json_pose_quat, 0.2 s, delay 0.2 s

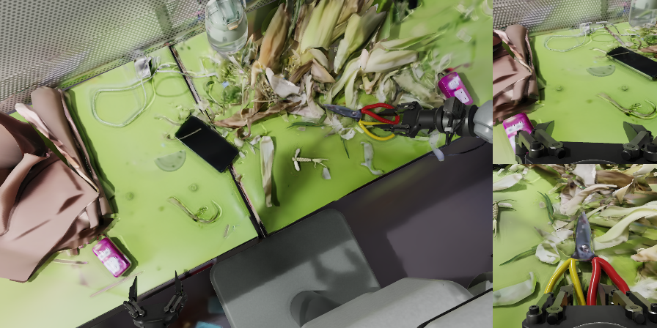R 424 -353 12, 48 53 -70, 75 -67 0, 33. L 298 328 135, 78 -23 -57, -30 -95 -2, 89. Camera 235 129 1230, 19 -9 -98, -43 -90 0
{"right": {"position": [0.424, -0.353, 0.012], "rotation": [0.157, -0.841, -0.377, -0.356], "gripper": 0.033}, "left": {"position": [0.298, 0.328, 0.135], "rotation": [0.060, 0.876, -0.140, 0.458], "gripper": 0.089}}

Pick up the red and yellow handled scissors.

{"right": {"position": [0.424, -0.354, 0.020], "gripper": 0.000}, "left": {"position": [0.301, 0.325, 0.134], "rotation": [0.058, 0.880, -0.132, 0.453], "gripper": 0.056}}
